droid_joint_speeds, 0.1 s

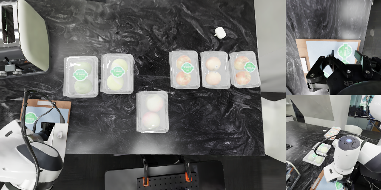R joints 33 27 19 -115 -14 141 -24, 383 468 20, 1 -1 -100, -99 13 -1, 68. Camera 461 173 700, 12 -11 -99, -6 -99 11

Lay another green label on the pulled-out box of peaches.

[0.00, 0.02, 0.00, 0.02, -0.01, 0.00, 0.00, 0.22]
